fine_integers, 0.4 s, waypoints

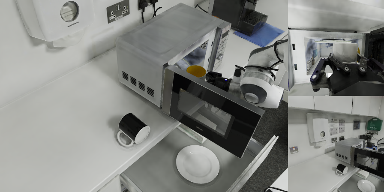R 615 -95 107, 93 29 -24, -30 95 0, 81. Camera 93 579 848, 55 -44 -71, -62 -78 0
61490,-9535,10709,-2774,17934,2145,8134

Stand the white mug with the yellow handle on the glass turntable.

61220,-9391,11269,-2785,17826,2162,4127
